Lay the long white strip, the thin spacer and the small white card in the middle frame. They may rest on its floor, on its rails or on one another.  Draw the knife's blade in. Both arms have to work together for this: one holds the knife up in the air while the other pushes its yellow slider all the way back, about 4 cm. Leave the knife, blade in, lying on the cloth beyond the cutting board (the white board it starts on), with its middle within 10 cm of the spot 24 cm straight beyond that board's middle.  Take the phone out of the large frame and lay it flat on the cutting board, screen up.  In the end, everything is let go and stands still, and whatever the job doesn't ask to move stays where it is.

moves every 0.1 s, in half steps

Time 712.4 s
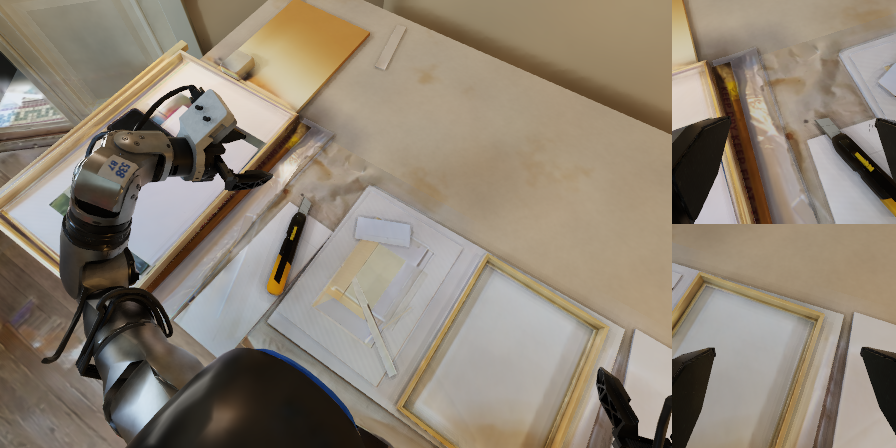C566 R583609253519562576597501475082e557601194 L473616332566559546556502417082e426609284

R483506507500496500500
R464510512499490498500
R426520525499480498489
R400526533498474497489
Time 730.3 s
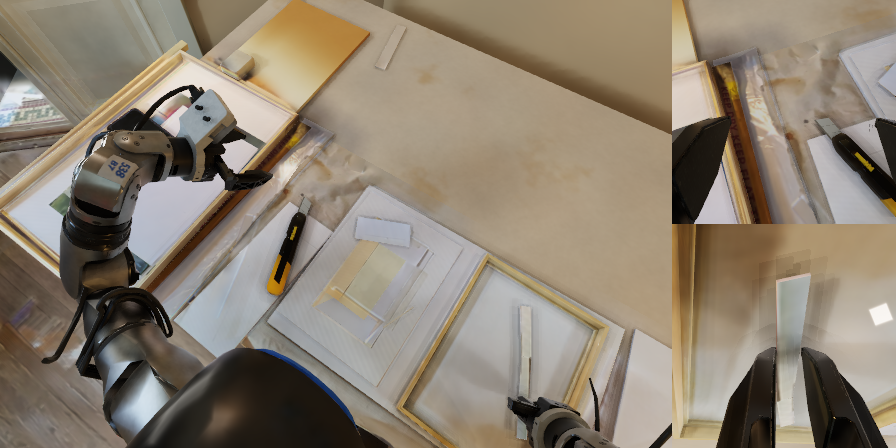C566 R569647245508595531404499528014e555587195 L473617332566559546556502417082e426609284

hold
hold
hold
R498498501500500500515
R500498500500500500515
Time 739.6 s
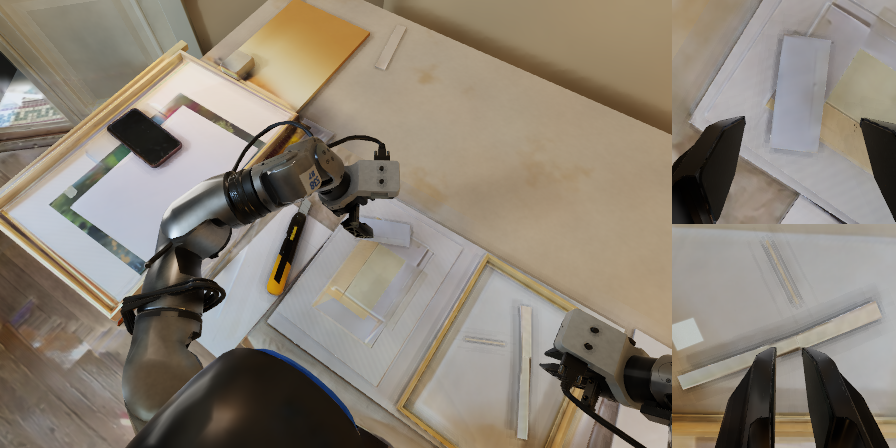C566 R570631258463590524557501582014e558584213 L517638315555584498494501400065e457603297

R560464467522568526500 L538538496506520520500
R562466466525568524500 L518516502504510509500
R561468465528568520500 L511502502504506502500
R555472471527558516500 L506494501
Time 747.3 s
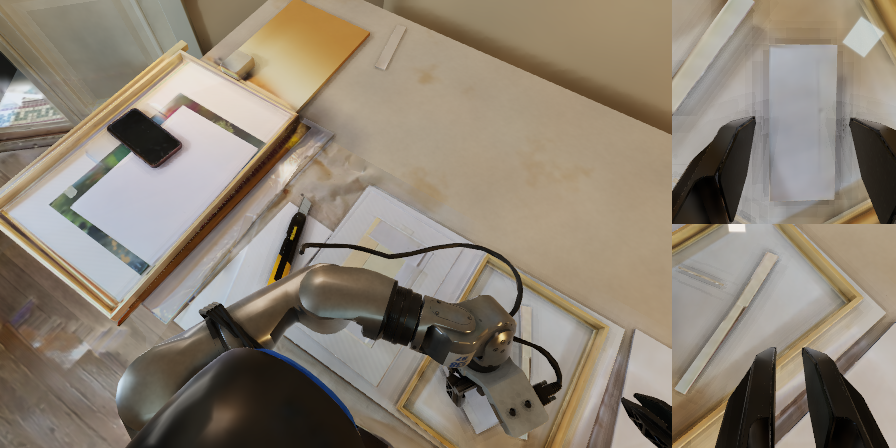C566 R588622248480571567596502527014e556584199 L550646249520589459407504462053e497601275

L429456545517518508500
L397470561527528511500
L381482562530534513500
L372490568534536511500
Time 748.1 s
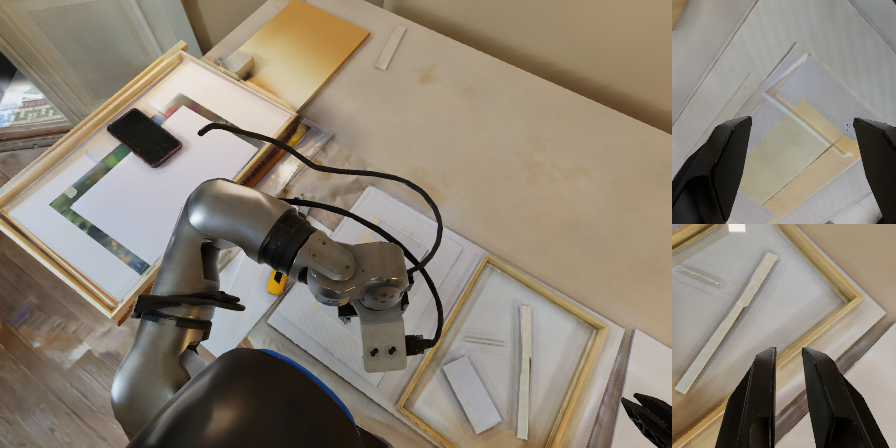C566 R588622248480571567596502527014e556584199 L510639277503600493400503496058e467589294

L380510572537538502500e372472503
L382516571534538501500
L383522570532538501500
L401522561529534497500
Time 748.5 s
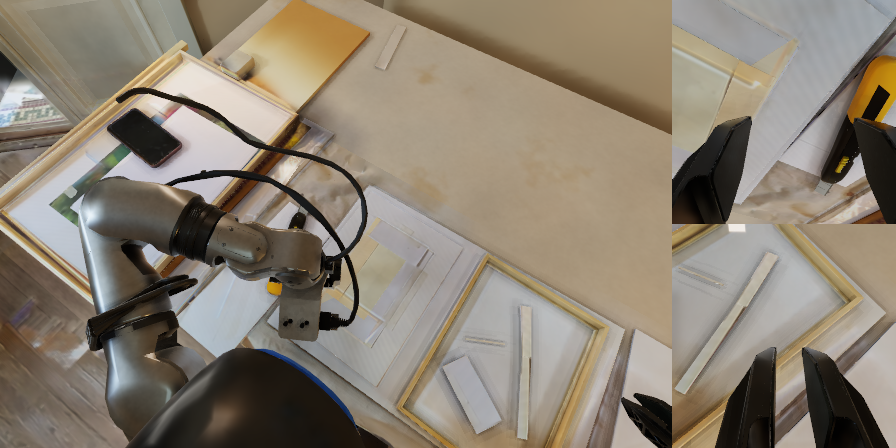C566 R588622248480571567596502527014e556584199 L489640292505599514401503515058e443587292

L416522551526532499500
L441518534519526499500
L459514525513518501500
L479510512504510502500
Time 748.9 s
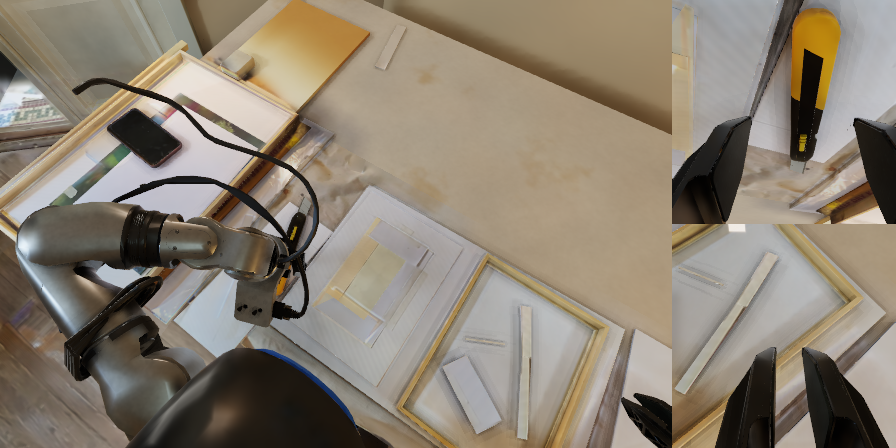C566 R588622248480571567596502527014e556584199 L480642298509597524404502528058e430589286

L489508502
L493506500
L496506501
L496506501
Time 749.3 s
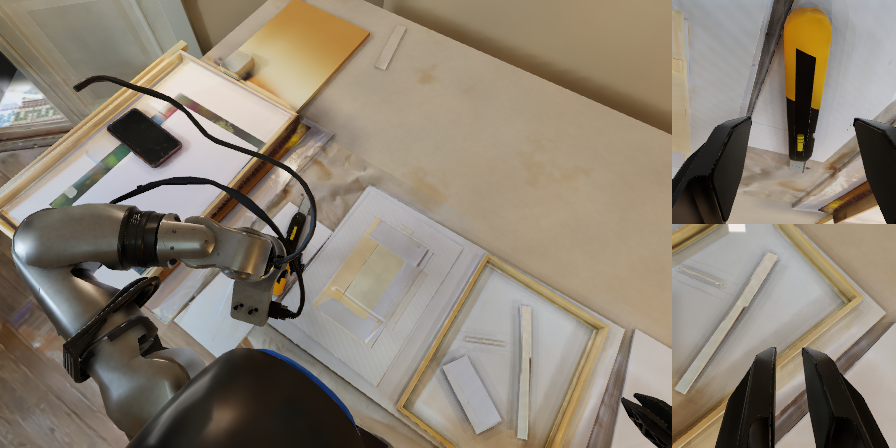C566 R588622248480571567596502527014e556584199 L479642299509597524405501530058e430589285

L496506501
L497504499
hold
hold
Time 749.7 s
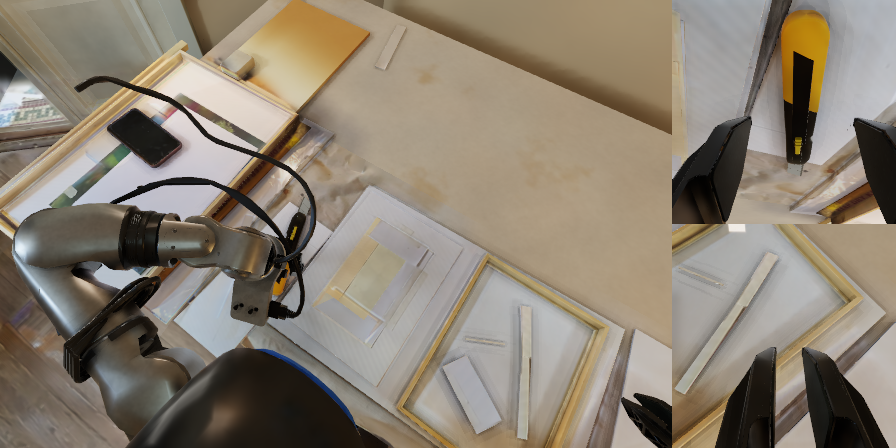C566 R588622248480571567596502527014e556584199 L479643299508597524404501529058e430589285

hold
L498516501500500500493
L496530501499500498493
L497540502500500500491
L498542501500502500494
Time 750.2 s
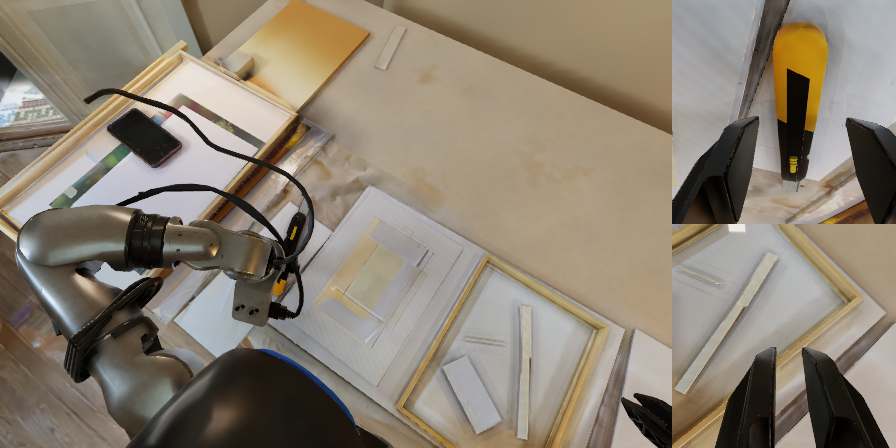C566 R588622248480571567596502527014e556584199 L478647299508597523404501528049e429590286

L501534502
L501528502
L503514501502500499494
L500506500502500499494
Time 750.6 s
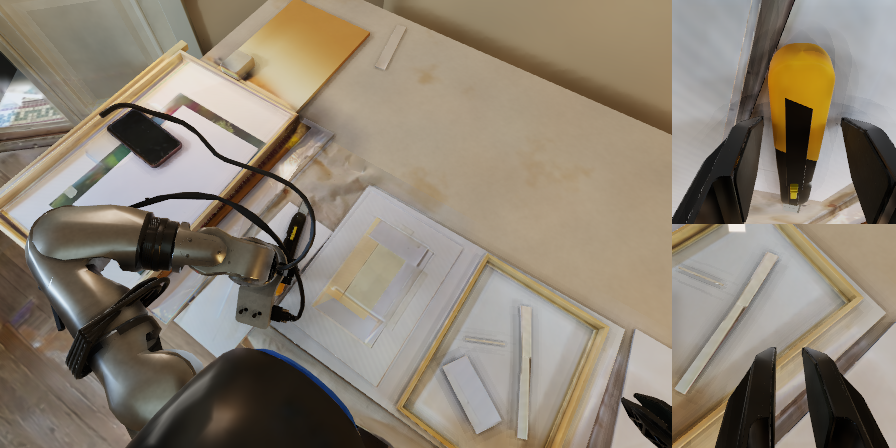C566 R588622248480571567596502527014e556584199 L478653299508597523404501529044e431591287

hold
hold
hold
hold
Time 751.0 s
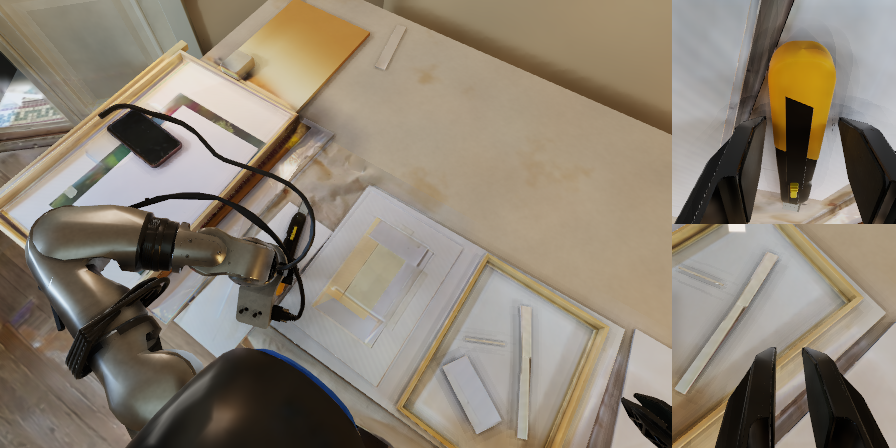C566 R588622248480571567596502527014e556584199 L478653299508597523404501529041e431591287

L501500497500500500460
L500500500500500500460
L500500500500500500474
L500500500500500500474
L500500500500500500474
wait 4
R487498513500494500500 L500490500
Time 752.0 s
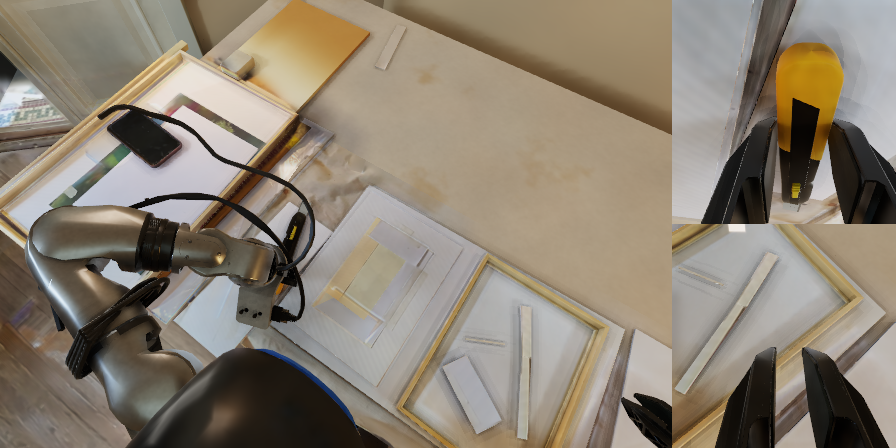C566 R588622248480571567596502527014e556584199 L478653299508597523404501529026e430591287

R473498528501488497500 L500480500
R445494558501476494496 L502456499
R423492580502466492500 L504438499
R407490598502458489494 L526430495500516500490
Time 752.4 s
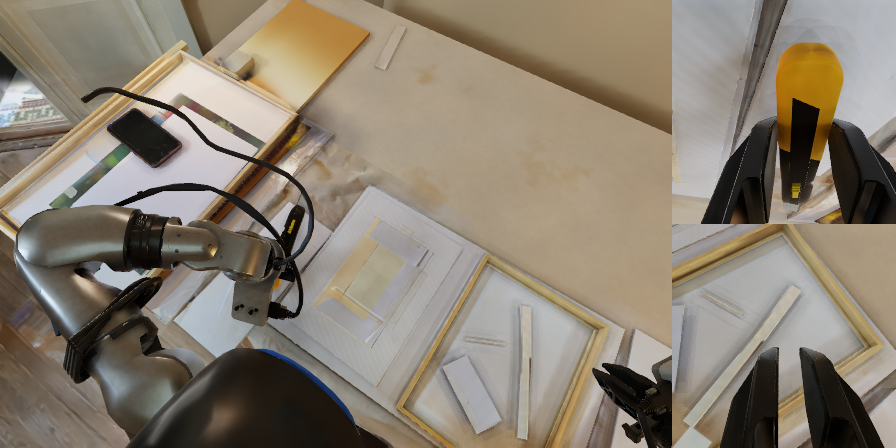C566 R578620258472570565591498541010e556583201 L478645299508597524405501530026e431589286

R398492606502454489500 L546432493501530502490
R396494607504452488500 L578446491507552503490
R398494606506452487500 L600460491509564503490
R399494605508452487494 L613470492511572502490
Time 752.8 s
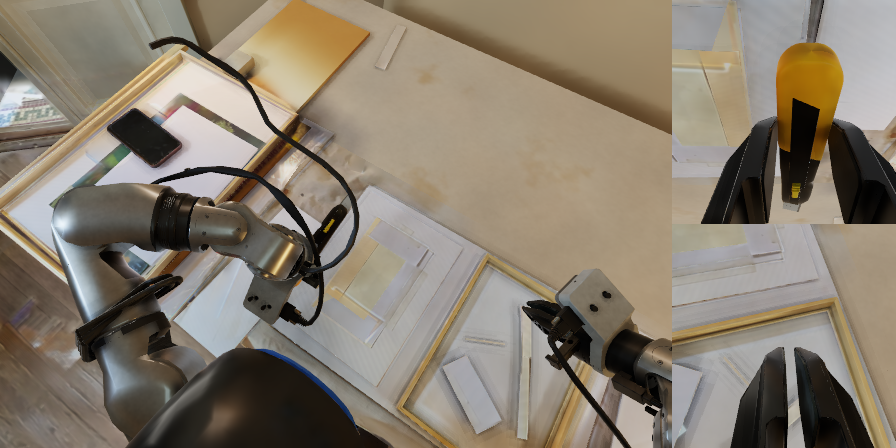C566 R560621277458571556575493566003e558583212 L492637297513596524420496560026e441586291

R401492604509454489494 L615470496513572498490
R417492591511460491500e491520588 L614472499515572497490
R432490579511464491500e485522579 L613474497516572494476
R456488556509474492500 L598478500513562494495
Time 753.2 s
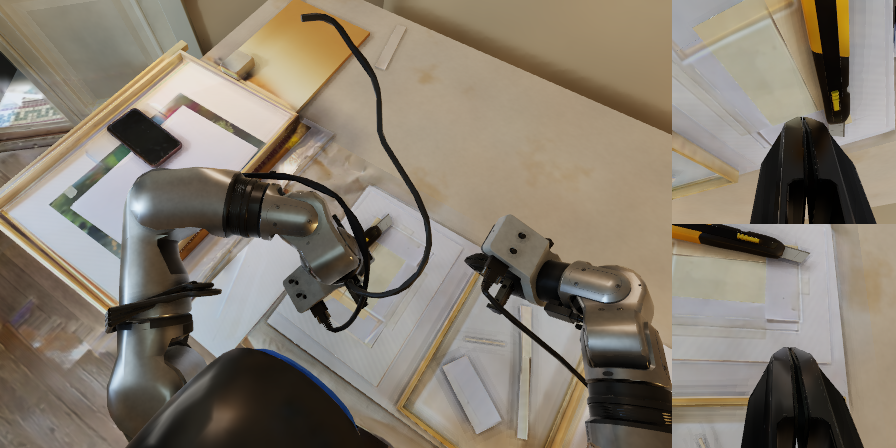C566 R545622292447571546555488582000e557586227 L512635294523595522455491589000e458585295

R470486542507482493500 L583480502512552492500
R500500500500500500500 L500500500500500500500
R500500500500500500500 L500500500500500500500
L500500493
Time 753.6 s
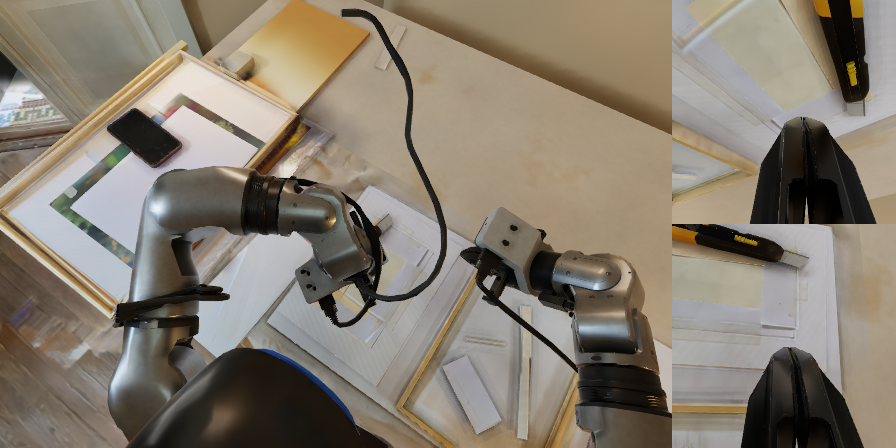C566 R544623294447572545554488583000e556587230 L516635295526594521464489593000e462585295

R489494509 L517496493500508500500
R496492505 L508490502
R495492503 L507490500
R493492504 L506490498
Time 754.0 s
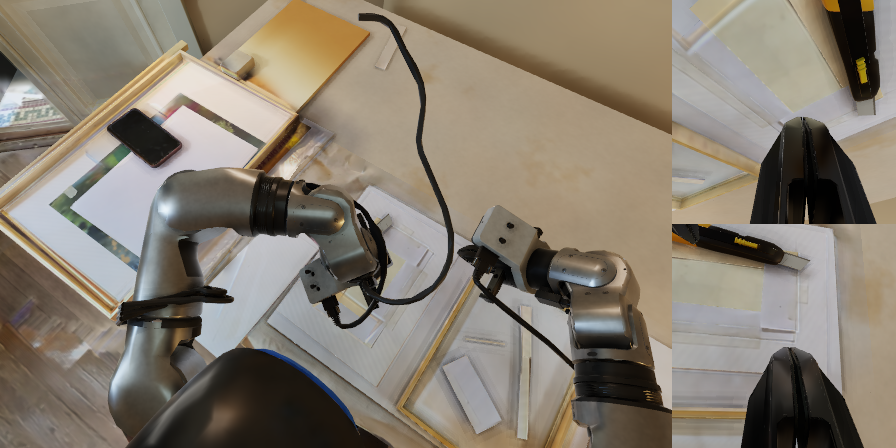C566 R544623294447572545554488584000e556588231 L517635294525595521466488593000e464585295

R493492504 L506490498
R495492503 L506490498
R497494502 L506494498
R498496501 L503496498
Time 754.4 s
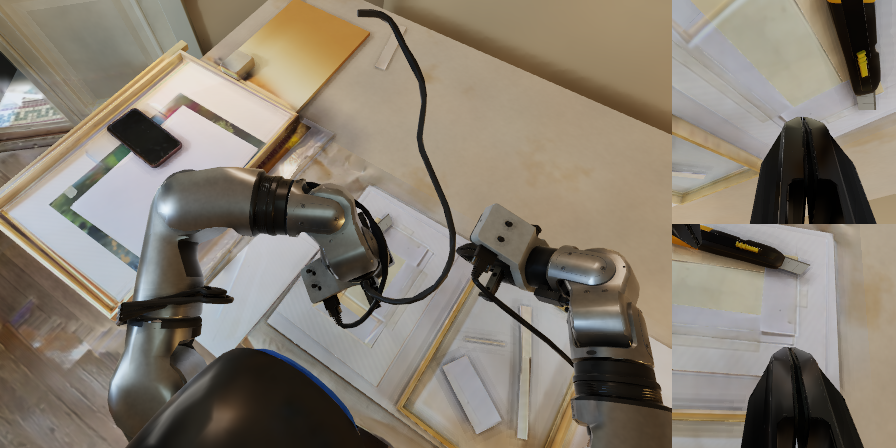C566 R543622294446572545553487584000e556587231 L518634294526594521466489593000e464585294

hold
hold
hold
hold
L488504501497492499514
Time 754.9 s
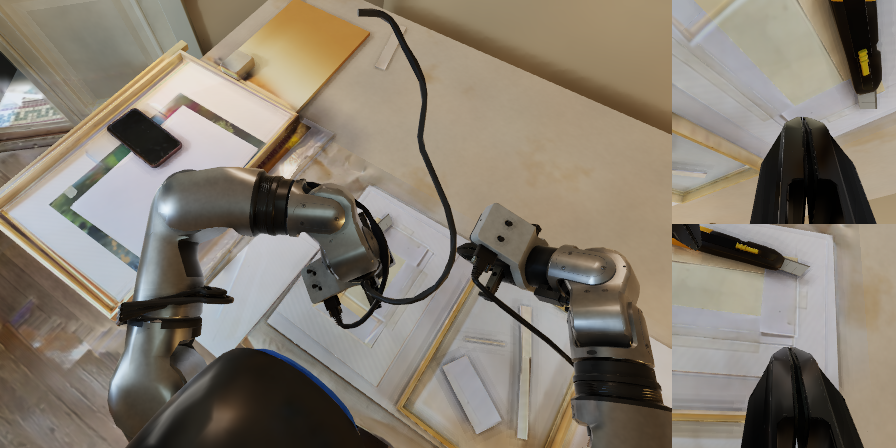C566 R543622294446572545552487584000e556587231 L518634294527594521465489593002e463585294

L475506502496484501514
L450516504488466501540
L432530507483452504536
L430536503481450503533
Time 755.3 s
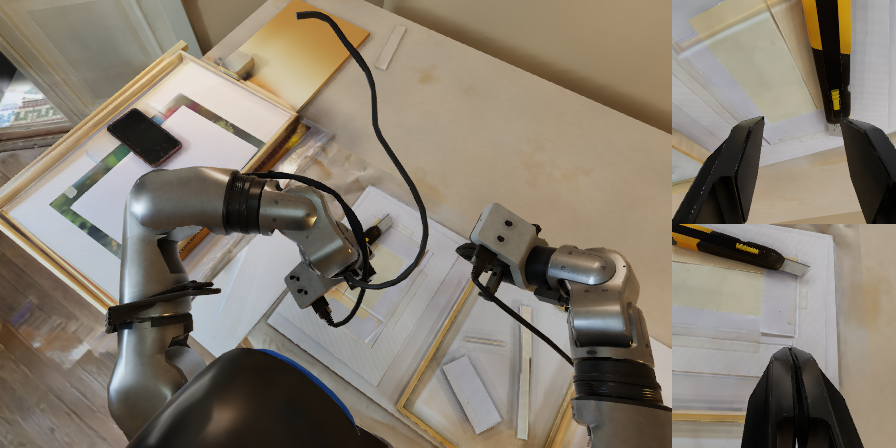C566 R543622294446572545552487584000e556587231 L509636296523595520446495584048e456586295

L435536500482454502516
L451528499487466502507
L465524497491476501500
L481516496494488502500
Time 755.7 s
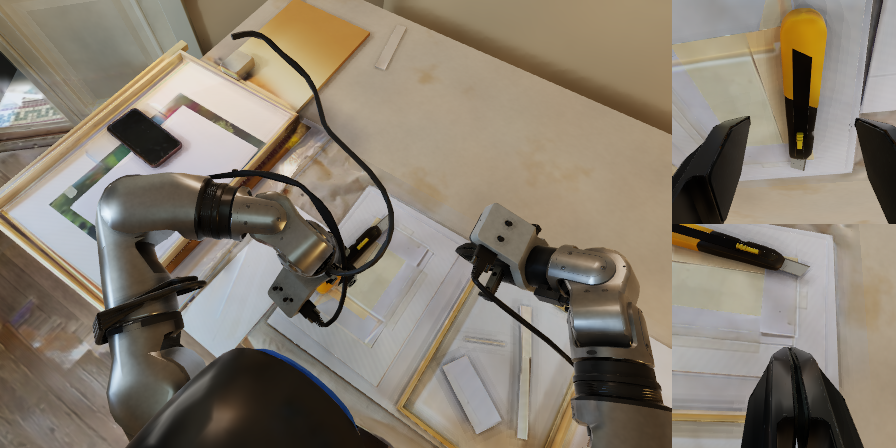C566 R543622294446572545552487584000e556587231 L502640296520596517431501572059e449588295

L489510498497494502500
L494508499
L494508499
L494508499
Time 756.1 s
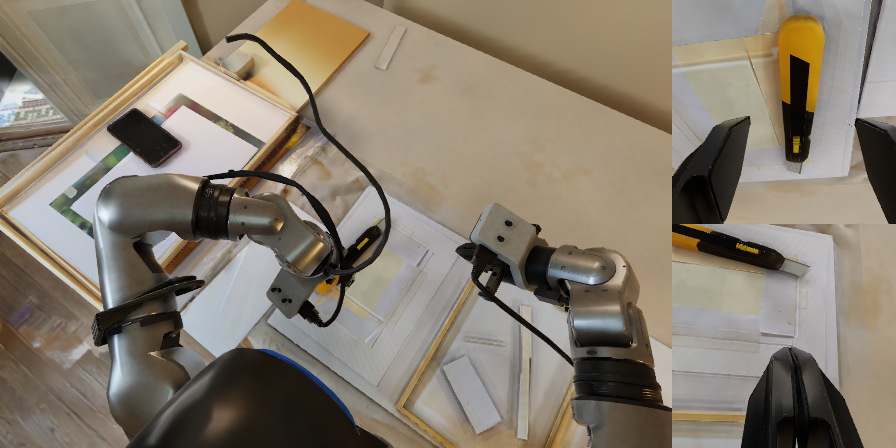C566 R543622294446572545552487584000e556587231 L501640296520597517430502571059e448588294

L494506499
L496504501
L497504499
hold
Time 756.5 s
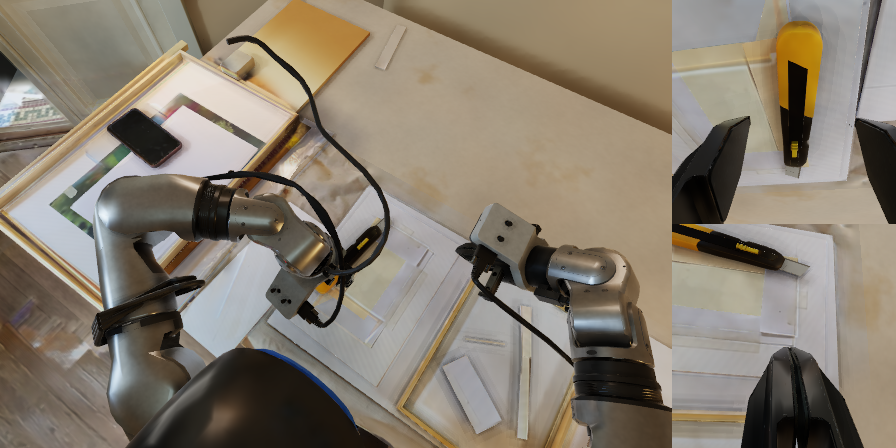C566 R543622294446572545552487584000e556587231 L500641296519597517430501571059e448588295

hold
hold
hold
L501514502500500500492
L500528500500498500492
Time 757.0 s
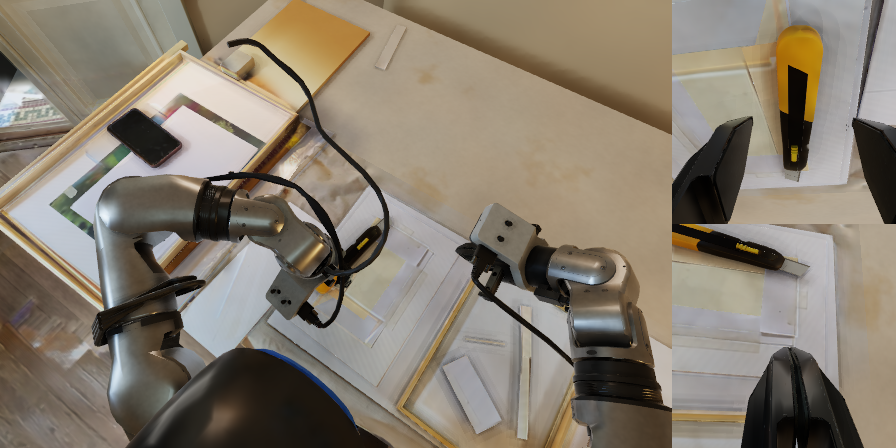C566 R543622294446572545552487584000e556587231 L500643296518597516429502571054e448589295

L502538499502500499490
L503540498502500499494
L504534499
L504528499
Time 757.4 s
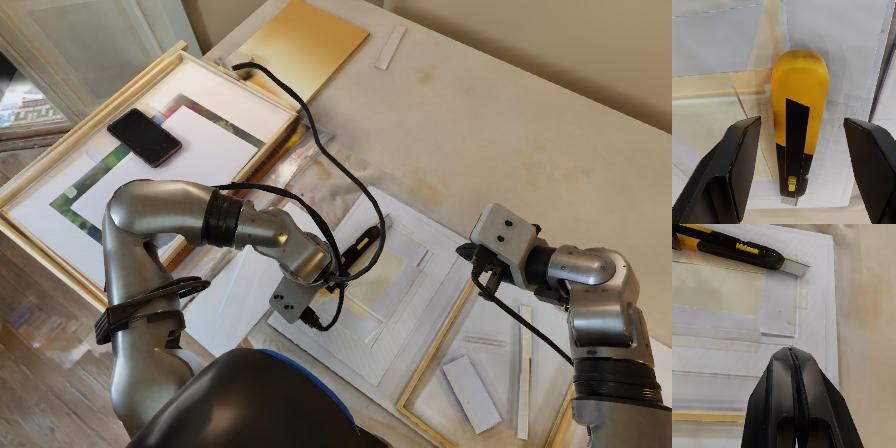C566 R543622294446572545552487584000e556587231 L500649296518597516428502570047e448592295

L503514501502502499493
L502506499500502500493
hold
hold
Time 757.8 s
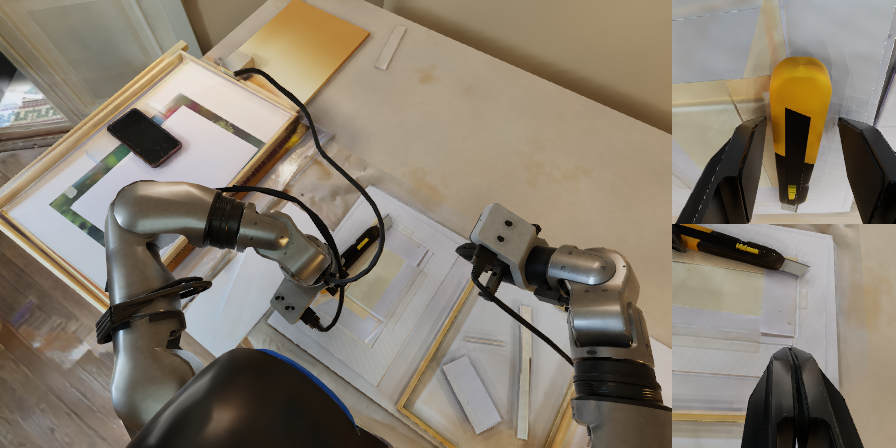C566 R543622294446572545552487584000e556587231 L500651296518597517428502570040e449593296

hold
hold
L502500499500502500460
L502500499500502500460
L502500499502500499474
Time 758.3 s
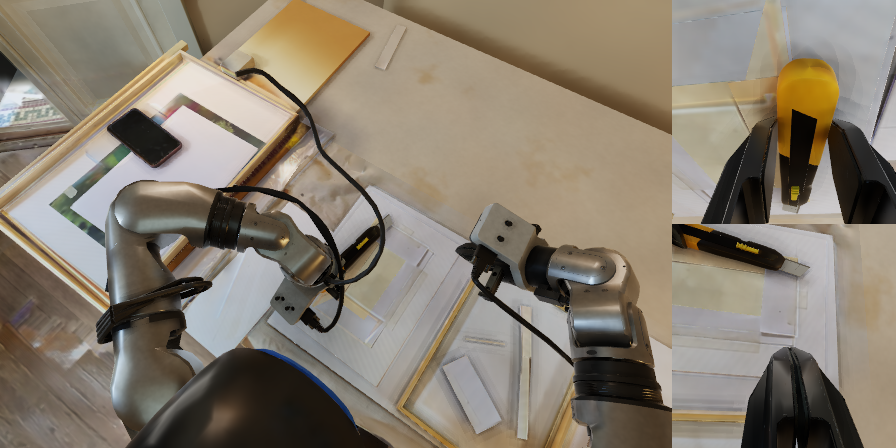C566 R543622294446572545552487584000e556587231 L500651296518597516429502570026e449593296

L502500499502500499474
L501500502500500500474
hold
hold
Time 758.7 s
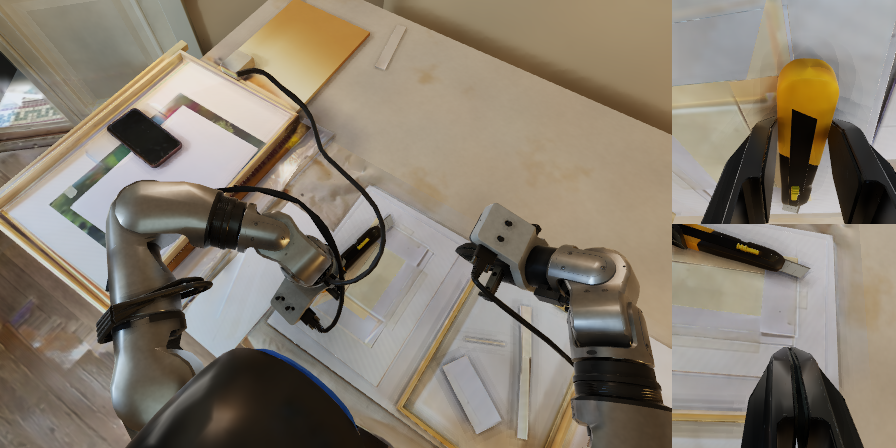C566 R543622294446572545552487584000e555587231 L501651296519597516429502571026e449592296

hold
hold
R503494508503496498500 L500490500
R504486514506494494500 L500480500
R506488513506496494500 L502458499
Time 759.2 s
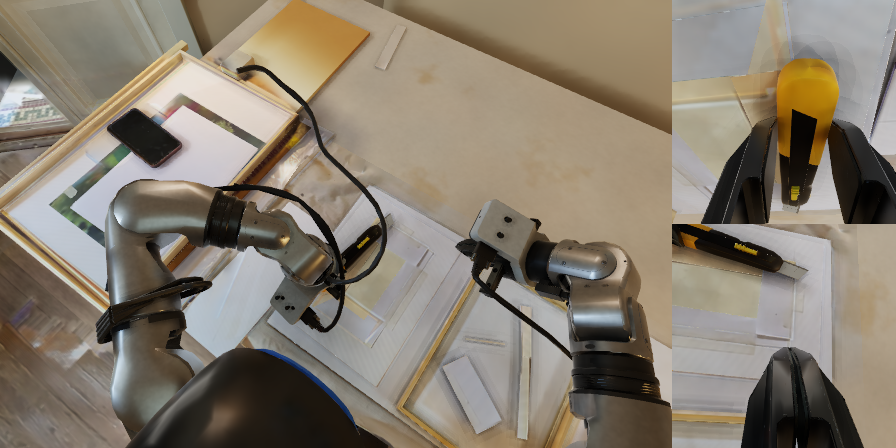C566 R543621296447572545550484585000e555587232 L500649296518597517429501571026e449591296

R504494507 L502440499
L528432498506518498490
L552434495512536499490
L576448495516552499490
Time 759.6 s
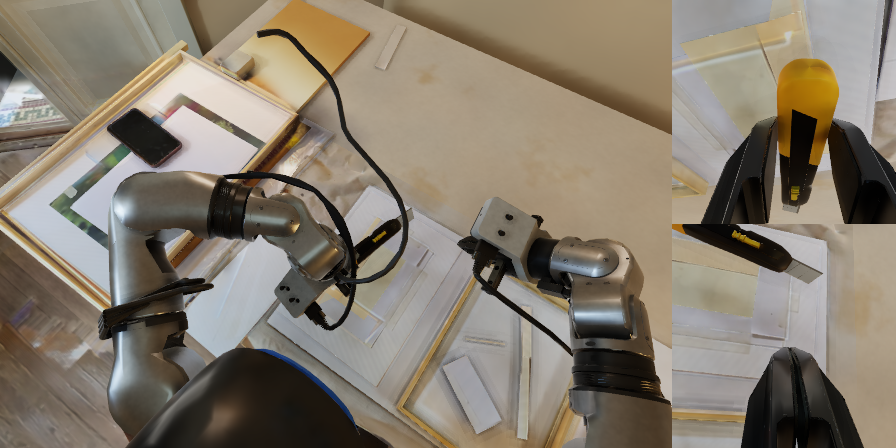C566 R543620296447572545549483585000e555587233 L507638295520596519440497580026e454587295

L585458498519560497490
L580468502518556495490
L569472507517546493490
L550478507513532494490
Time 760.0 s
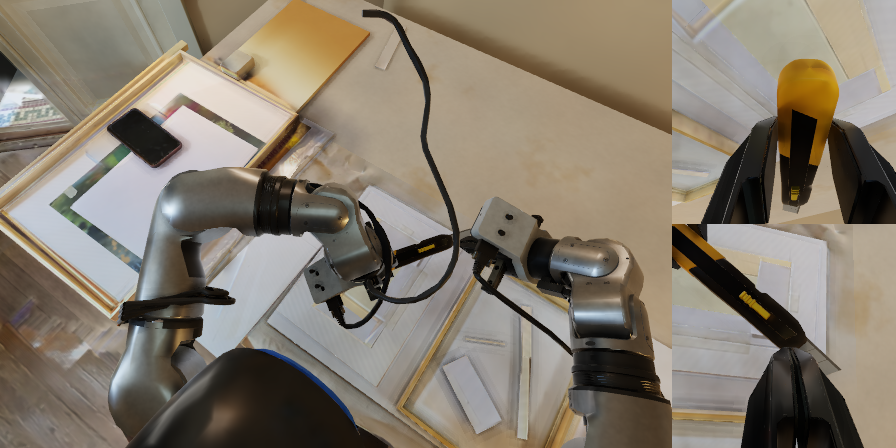C566 R544620296447572545549483585000e555587233 L520634294528594520469490594026e466585294

L538482506510524493490
L519486507507512496490
L509490503502504496490
L504492502
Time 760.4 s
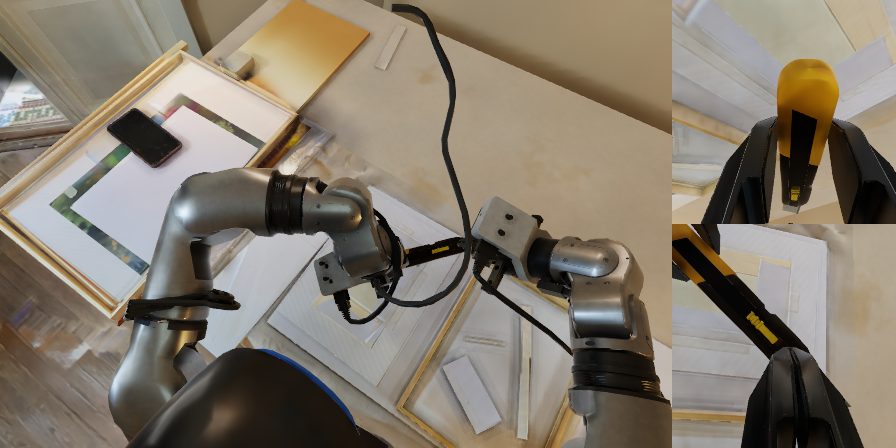C566 R543620296447572545549483585000e555587233 L523633294530593520476487596026e468585294

L504492499
L503494501
L503494501
L503494501
L501496502
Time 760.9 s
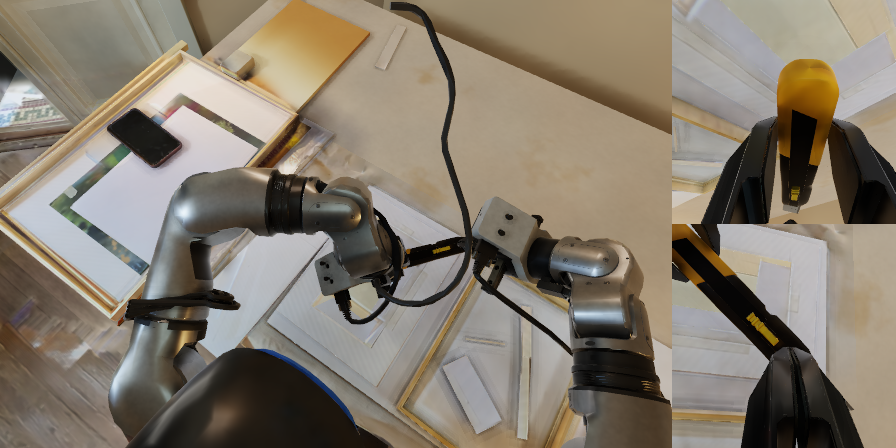C566 R543620296447572545549483585000e555587233 L524632294531593520476487596026e468585294

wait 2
R497506499
R496510501
R496514501498500501500
R497518499
R500518500
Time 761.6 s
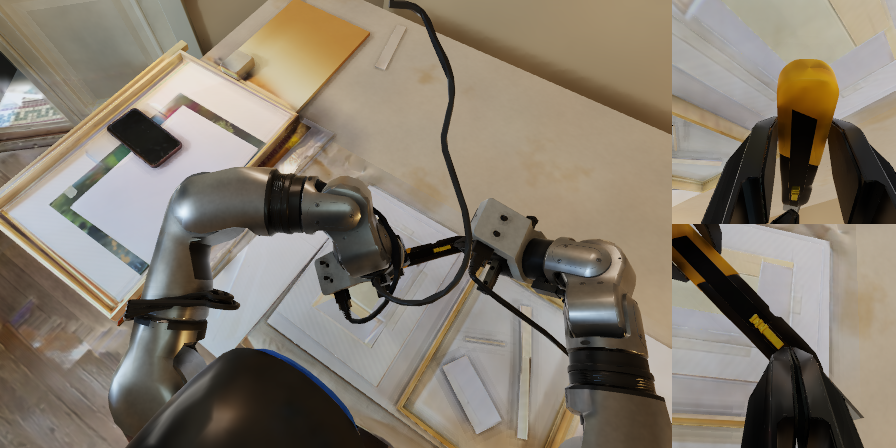C566 R543622297447572545549484585000e555588233 L524632294531593520476487596026e468585294

R501518502
R503518501
R503518501
R504518499
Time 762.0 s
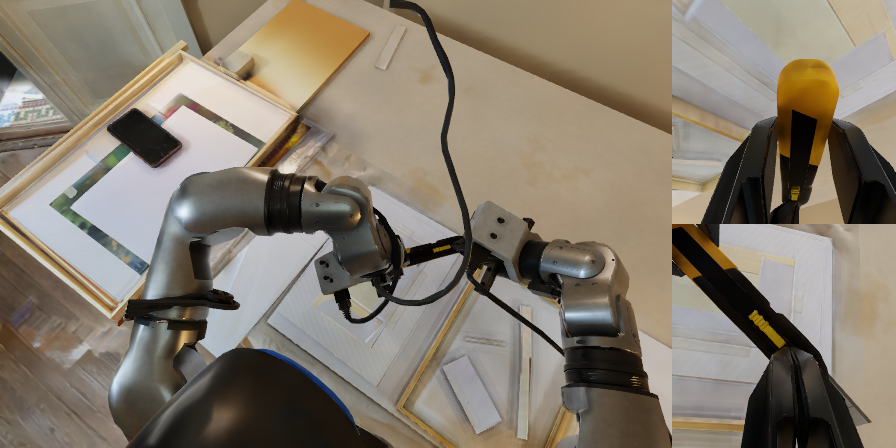C566 R542624297446572545549483586000e555589233 L523632295531593520476487596026e468585294

R504520502
R500500500500500500500
R500500500
hold
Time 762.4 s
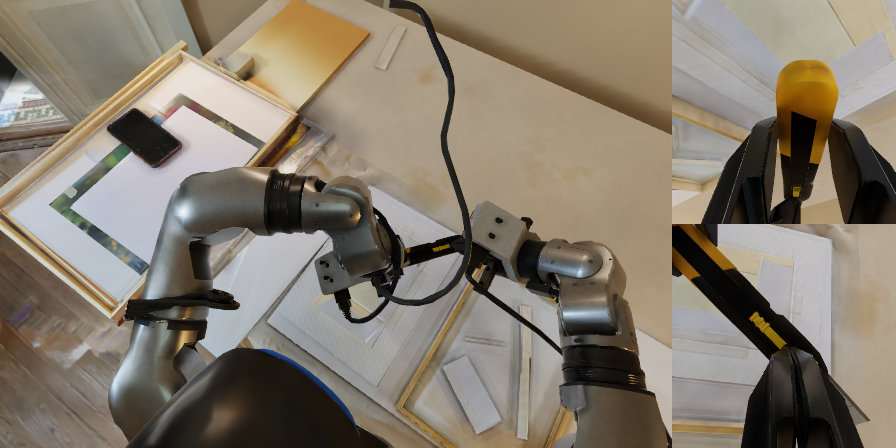C566 R542624297446571545548483586000e555589234 L524632295531593520476487596026e468585294

hold
hold
R493502500
R484504498497502499500
R476504497
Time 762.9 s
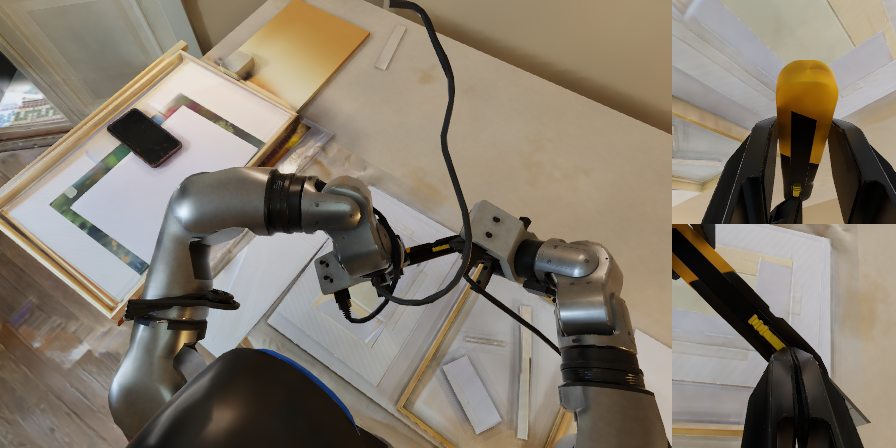C566 R542624298448572546550482585000e555589233 L524632295531593520476487596026e468585294

R470506491
R465508490
R462508489
R463508488
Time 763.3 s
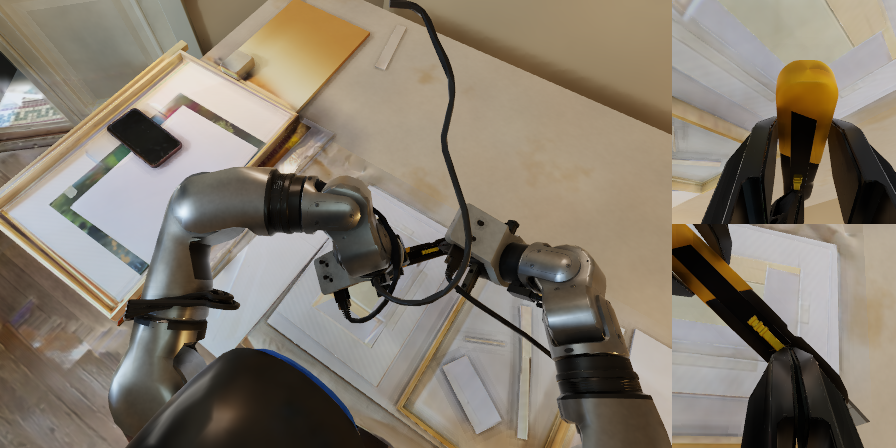C566 R537625297449572546550482585000e555588231 L523632295531593521476487596026e468585294

R463508488
R469508489
R475506491
R483506492
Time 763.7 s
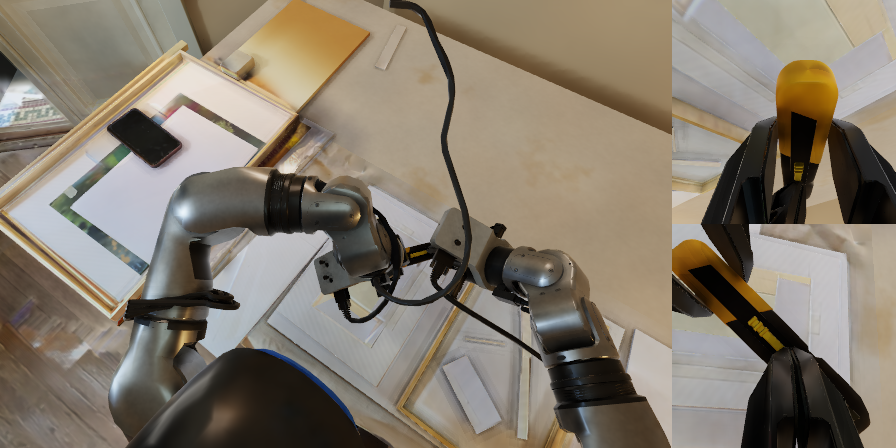C566 R533625296449572546550481585000e556587230 L523632295531593520476487596026e468585294

R489506495
R492504496
R495504496
R494504494
R494504494
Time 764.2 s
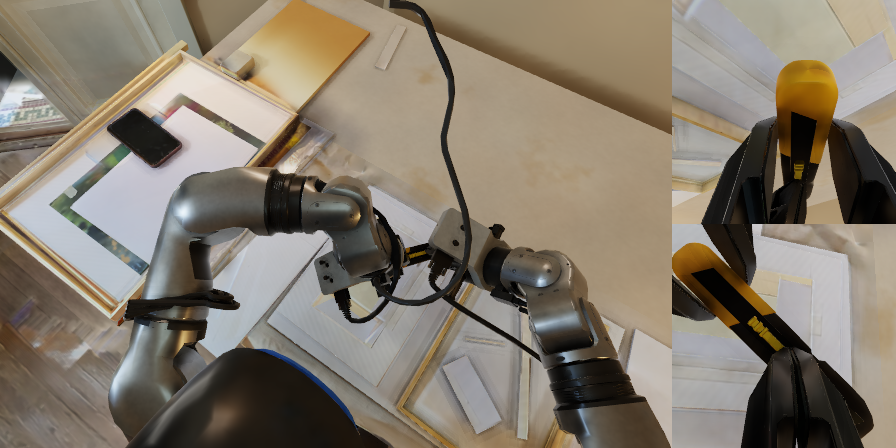C566 R533625295449572546550482585000e556587230 L523632295531593520476487596026e468585294

R495504496
R493504497
R493504497
R495504496
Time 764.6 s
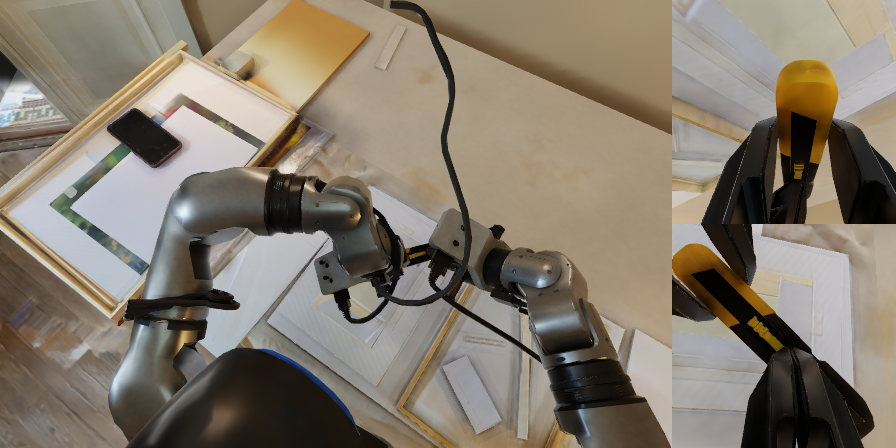C566 R533625295448572546551482584000e556587230 L523632294531593520476487596026e468585294

R496504498
R496502498
R496502498
R502482496 L492502517498490501490
R507464496 L482506534497480502490
R542452472494504502500 L457514572492458506490
R585448458494516502500 L431528591486446512490
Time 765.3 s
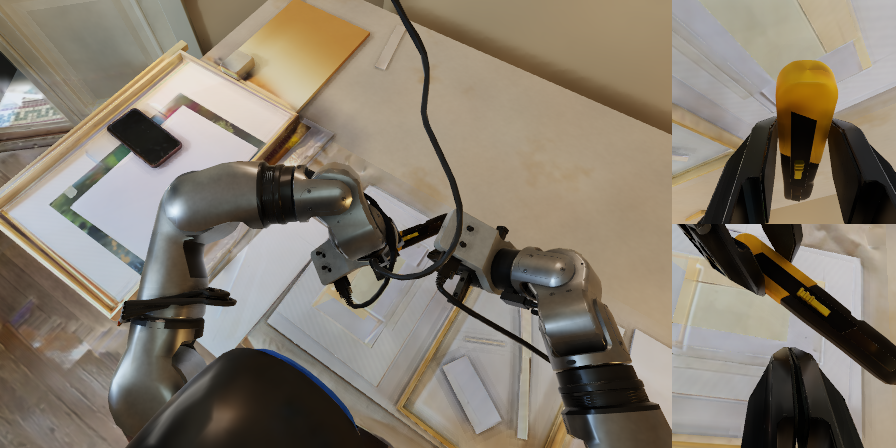C566 R535621291446573541549488586000e556585228 L520632303528593523459490591026e465586294

R612464433489524505500 L417536610484434508490
R617484423487524506500 L412540616483432507490
R609500425487522506500 L412544616487432502490
R598506435488520503500 L412544616490434499490
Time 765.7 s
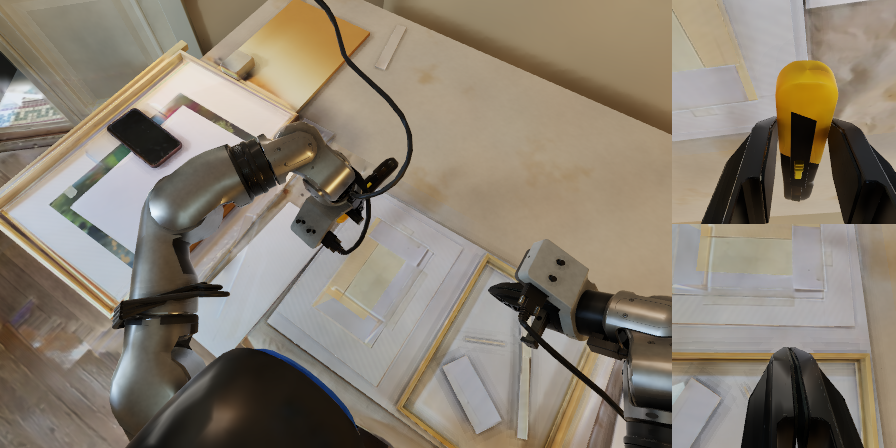C566 R552618278446574540559499581000e558584219 L506638324518595525425497566026e460589296

R576504452493516500500 L419542602493444497490
R561504465494514499500 L427540589494452499490
R538502482498510497500 L445546558496468501490
R526500492499508496500 L459552537497478502490
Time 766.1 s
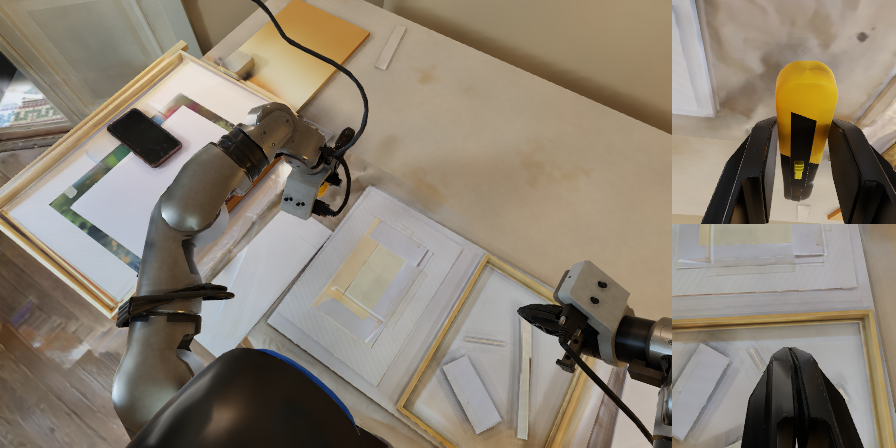C566 R559619272446574540562504578000e558585217 L496645339515595527410502543026e461593297

R518498498501506494500 L472550516498490504490
R518498498502506496500 L484542506
R516498499502506496500 L489528498
R516498499502506496500 L491518494497502507490
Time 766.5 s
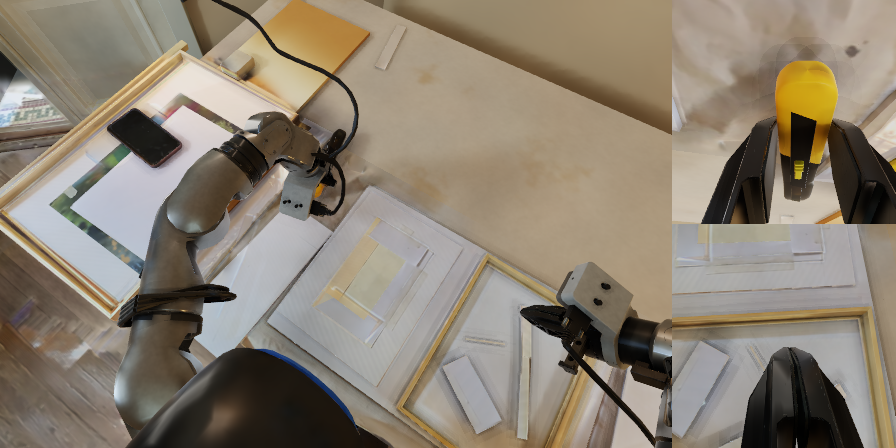C566 R560619272446574540563503578000e559585217 L494649342514595528408502539026e461596297

R512498499501504494500 L492514491497504507490
R510498501 L492512491496504505490
R506498501 L490512492496504505490
L488512493497502507490
